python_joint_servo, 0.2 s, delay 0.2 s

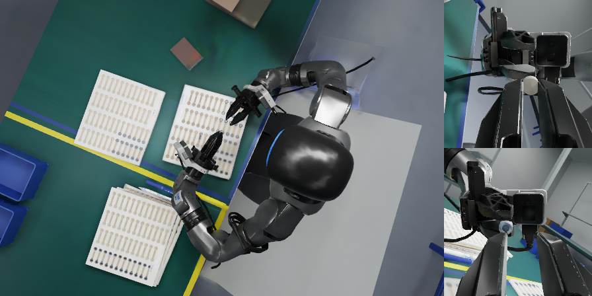R joints -11 -37 34 12 20 -69 32, 193 -41 159, 28 91 31, 77 -40 50, 17. L joints -44 57 -45 4 -91 42 -58, 205 11 157, -17 -98 10, -49 17 86, 8. Camera 175 62 1099, 1 -3 -100, -91 -41 0
right.servo_j([-0.189, -0.648, 0.593, 0.214, 0.346, -1.205, 0.563])
right.gripper.move(0.017)
left.servo_j([-0.760, 0.995, -0.787, 0.071, -1.595, 0.735, -1.004])
left.gripper.move(0.008)

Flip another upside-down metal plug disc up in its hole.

right.servo_j([-0.218, -0.618, 0.620, 0.237, 0.348, -1.212, 0.583])
right.gripper.move(0.018)
left.servo_j([-0.718, 1.000, -0.765, 0.032, -1.663, 0.728, -0.955])
left.gripper.move(0.003)
